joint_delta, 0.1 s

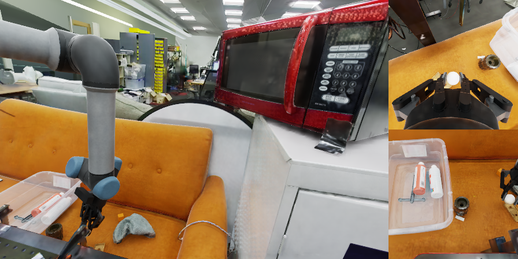R joints -208 8 87 -156 -92 -183, 374 -57 119, -44 20 -88, 42 91 0, 34. Camera -121 -559 788, 93 17 -34, 21 -98 8

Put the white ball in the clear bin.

R569446579480533560499
